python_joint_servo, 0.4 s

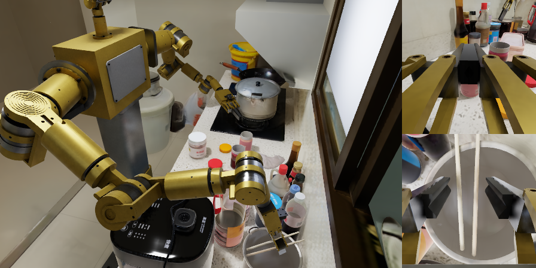R joints -31 67 75 -49 32 88 -23, 681 -272 128, 29 19 -94, 57 -82 1, 48. L joints 117 62 -94 -89 44 -38 -60, 405 376 168, 66 -73 -18, -74 -67 -1, 0. Camera 626 -814 873, -28 78 -56, 94 34 0
right.servo_j([-0.537, 1.174, 1.306, -0.863, 0.563, 1.532, -0.393])
right.gripper.move(0.048)
left.servo_j([2.047, 1.082, -1.647, -1.550, 0.761, -0.666, -1.047])
left.gripper.move(0.000)

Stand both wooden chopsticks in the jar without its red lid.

right.servo_j([-0.538, 1.174, 1.306, -0.860, 0.563, 1.530, -0.403])
right.gripper.move(0.000)
